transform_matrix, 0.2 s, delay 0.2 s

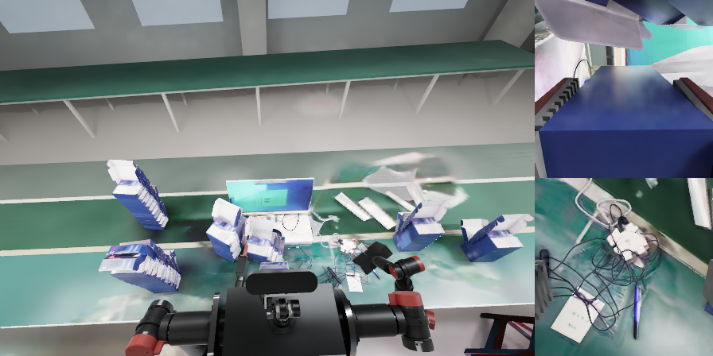R 316 -411 325, 59 -1 -81, 46 -81 35, 70. L 422 159 149, 99 -16 -3, 3 -1 100, 41. Camera -94 25 1356, 66 0 -75, -3 -100 -3
right matrix: 0.664 0.462 0.587 0.316 0.580 -0.815 -0.015 -0.411 0.471 0.350 -0.809 0.325; gripper: 0.070
left matrix: 0.159 0.030 0.987 0.422 0.987 -0.013 -0.159 0.159 0.008 0.999 -0.032 0.149; gripper: 0.041

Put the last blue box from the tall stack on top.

right matrix: 0.664 0.462 0.588 0.316 0.580 -0.815 -0.014 -0.411 0.472 0.350 -0.809 0.325
left matrix: 0.160 0.031 0.987 0.423 0.987 -0.014 -0.160 0.159 0.009 0.999 -0.033 0.144; gripper: 0.035
